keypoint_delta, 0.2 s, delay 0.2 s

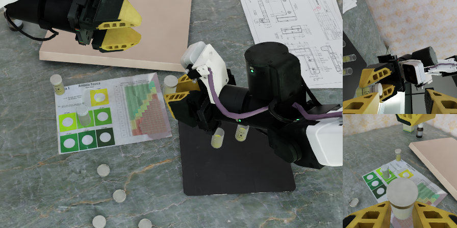R 10 571 416, -83 35 43, 46 0 89, 20. L -53 482 475, 97 10 -21, 4 -96 -27, 43. Camera 711, 1 83 55, 100 -1 0

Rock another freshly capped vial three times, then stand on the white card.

R500501500510502516492502481 L500499498499506502499497499
